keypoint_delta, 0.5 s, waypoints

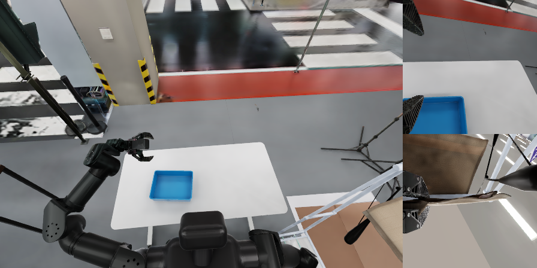R 604 612 25, 42 -61 67, -72 -67 -15, 9. L -265 841 568, 47 76 46, 4 50 -86, 92. Camera 1298, 0 78 62, 100 1 0

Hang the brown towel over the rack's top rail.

R501502499513511503483485497 L500500500500502496500498504
